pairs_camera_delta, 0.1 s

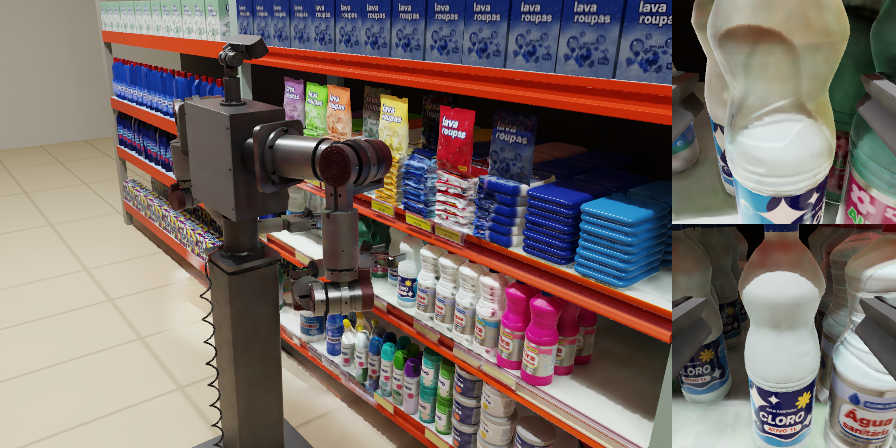R 177 83 1785, 78 -13 62, 63 28 -73, 78. L -2 -18 2155, 86 -9 49, 50 30 -81, 82. Camera 892, 0 -94 -34

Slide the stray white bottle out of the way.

R: position x=+0 y=+0 z=+0 grip=+1 | L: position x=+5 y=-1 z=+2
